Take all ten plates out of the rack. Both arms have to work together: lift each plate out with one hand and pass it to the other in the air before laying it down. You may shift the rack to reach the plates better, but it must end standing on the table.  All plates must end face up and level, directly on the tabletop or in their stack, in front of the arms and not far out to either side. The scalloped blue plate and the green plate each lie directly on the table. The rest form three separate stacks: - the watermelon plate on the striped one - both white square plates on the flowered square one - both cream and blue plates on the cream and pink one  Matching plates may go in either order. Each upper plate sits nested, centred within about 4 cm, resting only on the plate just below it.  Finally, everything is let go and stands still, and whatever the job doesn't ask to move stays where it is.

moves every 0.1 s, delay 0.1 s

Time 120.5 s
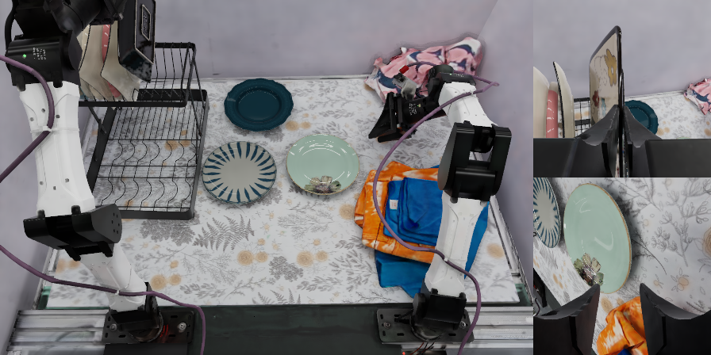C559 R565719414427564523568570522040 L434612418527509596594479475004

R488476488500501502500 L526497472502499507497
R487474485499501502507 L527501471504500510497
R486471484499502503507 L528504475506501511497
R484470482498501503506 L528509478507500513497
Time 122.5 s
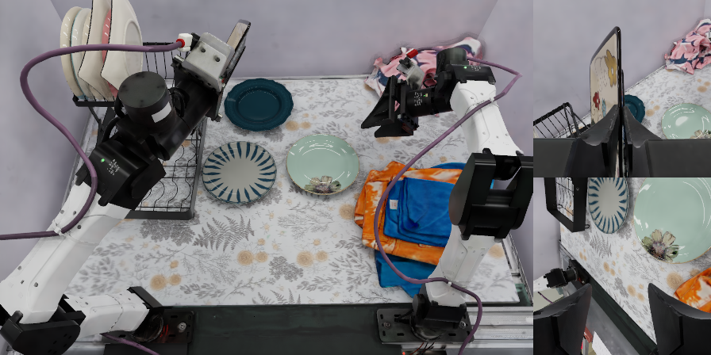C559 R553687395423558527563576516057 L482622376549498587583530453004

R481475478496501503500 L517533490514501518497
R481479479495501503500 L516533492516501518497
R479481479494501503500 L515533492516500519497
R478481480494501502500 L515533491517500519497
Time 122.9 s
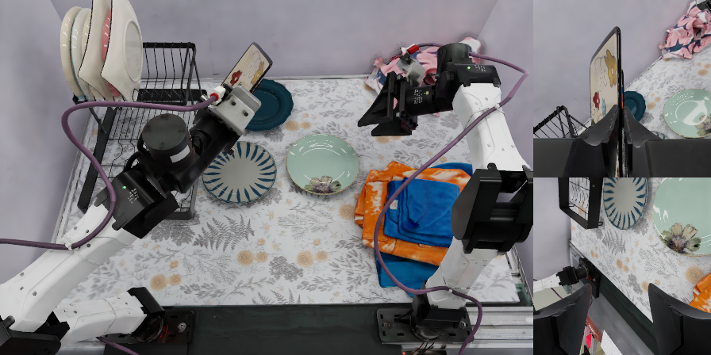C559 R549678390422556528561578515057 L488634370556498583575544451004

R479483481495501502500 L514528492516500517497
R478484482495501502500 L514528491516500517497
R479485483495501501500 L514529491516500518497
R478485484496501501500 L514532490517501519497
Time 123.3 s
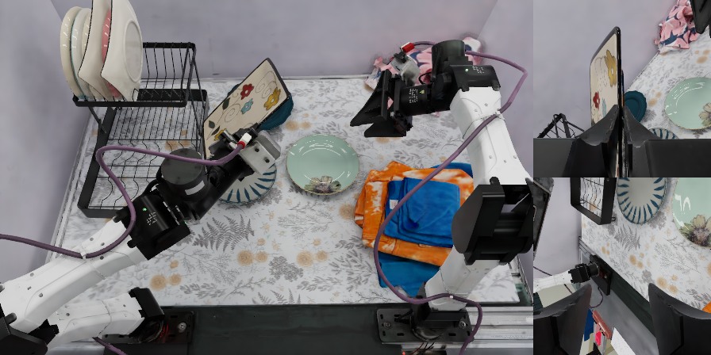C559 R543672384420554527559580513057 L494645364561496579566558451004

R477485484496501501500 L515536489517501520497
R477483484497502500500 L516538489517501521497
R478483485497503500500 L516537489517501521497
R485490492498503499500 L511525494514500517497
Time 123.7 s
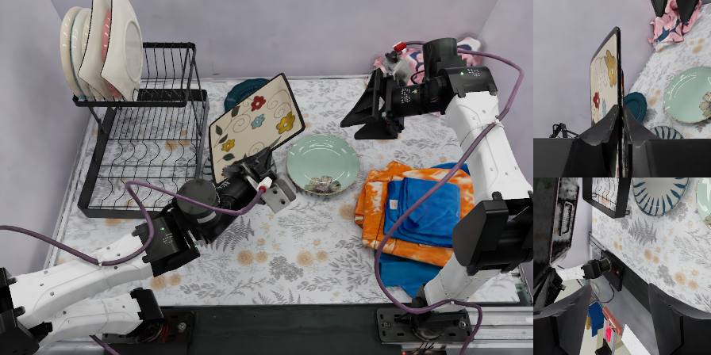C559 R536665379418552525556582511057 L499656358567496574554571455004

R489494497499504498500 L509523496513499516496
R492498501499504498500 L509523498512498516496
R492499501500503497500 L510527497512498517496
R492498501501502497500 L511531497511499518496
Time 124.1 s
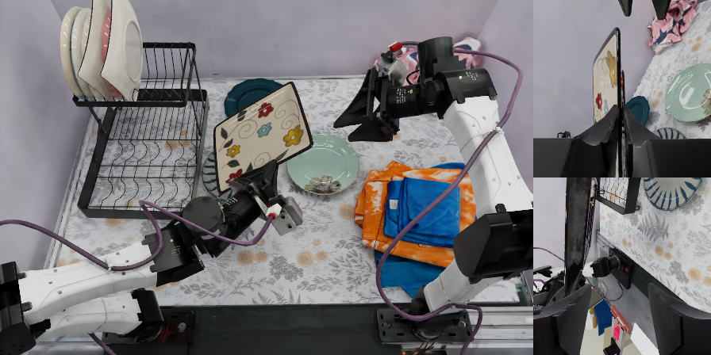C559 R533662375418552524555583508057 L502660354570493571549577459004

R493499501501502497500 L511532499509499518496
R495500503502503497500 L508528502508498517496
R496499504502503497500 L507526503507498516496
R496499504503502497500 L507524502507498516496
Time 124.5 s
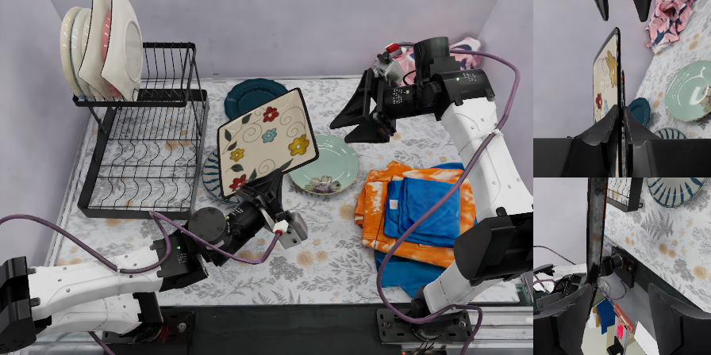C559 R531660374418552524555583507057 L504664352572493569544581462004

R496500504502502497500 L507526502507498516496
R496501505502502497500 L508529501506498517496
R496500505502502497500 L508531501506499517496
R497500505503502497500 L508529501506498517496
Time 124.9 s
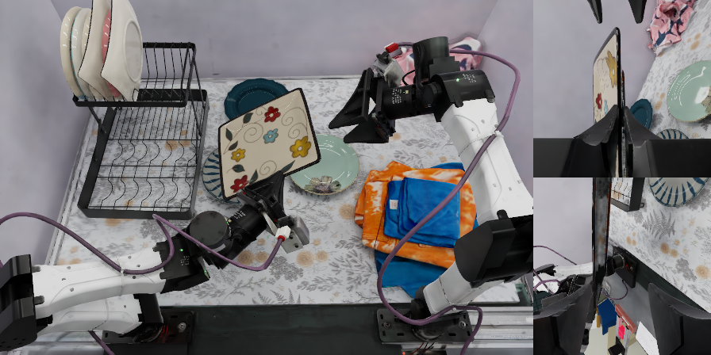C559 R530660373418552524555584506057 L505665351572492569543583464004

R497500505503502497500 L506526502506498516496
R498500505503502497500 L505524503505498515496
R498500506504502497500 L504522504505498514496
R498501506504502497500 L504522505504498514496
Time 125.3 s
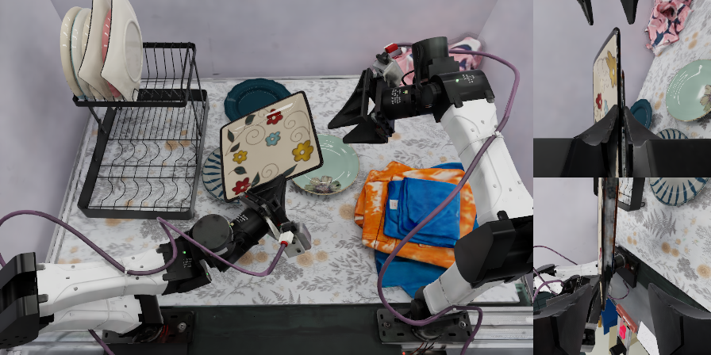C559 R530660373418552524555584506057 L505666350573493568541584465004

R498501506504501497500 L504523505504497515496
R499501505503501497500 L503523505504497515496
R500501505 L503522504504497514496
R500500504 L501515503503498511496
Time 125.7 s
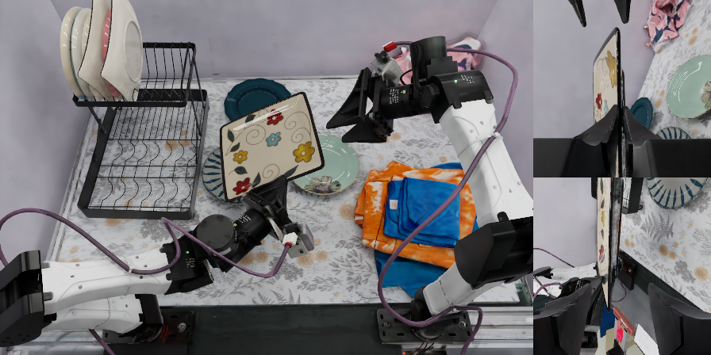C559 R529660374419553526556582507057 L506669351572495569538586466004

R500499503 L499507501503499507496
R499499502 L499501501502499504496
R500498501
R500499501
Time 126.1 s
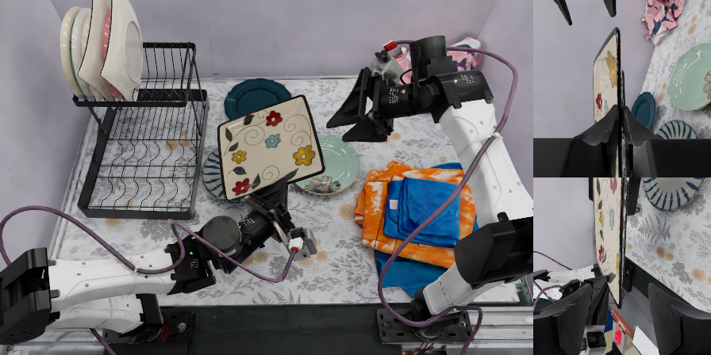C559 R530660374420554527557582508057 L506672351572498569532590469004

hold
hold
R500502500
R500502500
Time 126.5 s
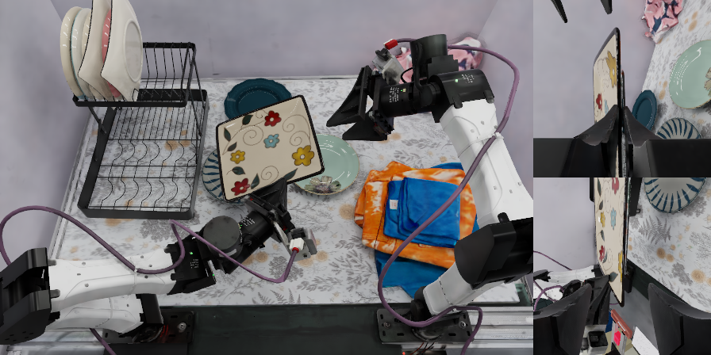C559 R530659374420553527557582508057 L506672351572499570531590470004

R500502500 L500498499
R500502500 L500497500
R500502500 L500497500
L500497500
